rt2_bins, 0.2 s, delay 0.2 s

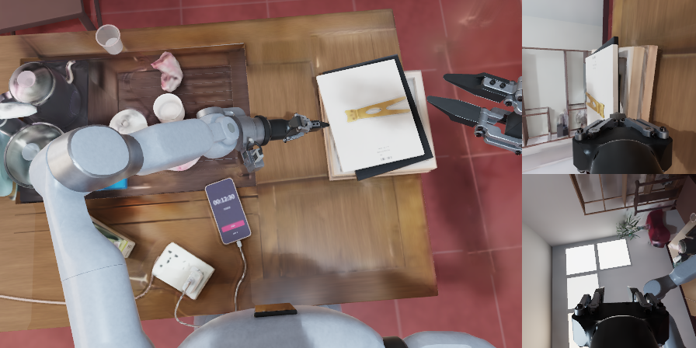R 338 -195 695, 41 91 0, -13 6 -99, 43. L 507 -173 92, 15 -90 -42, -7 41 -91, 0. Camera 166 15 1139, 22 -2 -98, -8 -100 0

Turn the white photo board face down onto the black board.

0 128 128 128 128 128 128 130 130 120 128 128 128 128 255
